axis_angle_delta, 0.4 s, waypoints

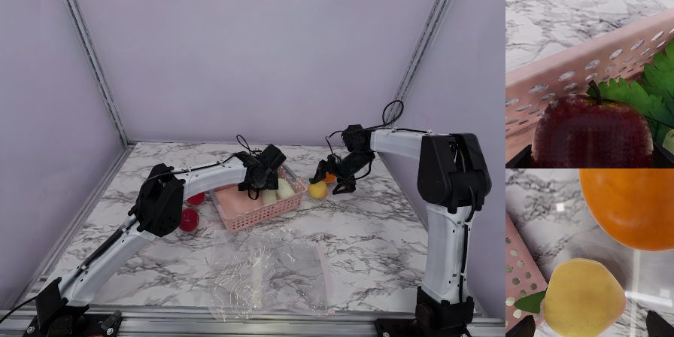R 432 -256 60, 12 45 -88, -8 -88 -46, 88. L 468 -25 37, 66 -4 -75, 2 -100 7, 90. Camera -174 3 648, 76 -1 -65, 1 -100 2

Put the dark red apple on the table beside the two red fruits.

right position: -0.2 -1.1 5.4; rotation: 0.27 -0.87 0.41 2.9; gripper: 8.8
left position: 0.7 -0.1 0.1; rotation: -0.59 -0.03 -0.81 1.8; gripper: 9.0
